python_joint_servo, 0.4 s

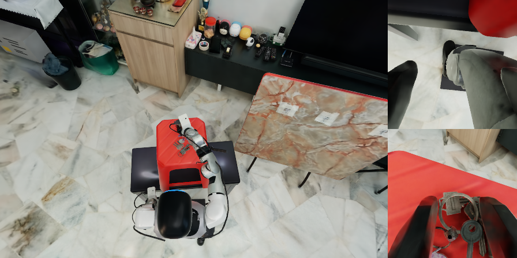R joints -81 -13 36 57 55 47 -2, 482 9 516, 71 37 -60, 46 -89 -1, 34. L joints -9 7 12 82 -1 -7 -9, 173 183 104, 43 -4 -90, 12 -99 10, 76. Camera -90 -41 1529, 48 -2 -88, -1 -100 1
right.servo_j([-1.414, -0.227, 0.621, 0.987, 0.956, 0.816, -0.032])
right.gripper.move(0.034)
left.servo_j([-0.156, 0.129, 0.206, 1.436, -0.013, -0.127, -0.166])
left.gripper.move(0.076)

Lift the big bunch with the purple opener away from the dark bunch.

right.servo_j([-1.427, -0.177, 0.641, 1.084, 0.923, 0.737, 0.014])
right.gripper.move(0.028)
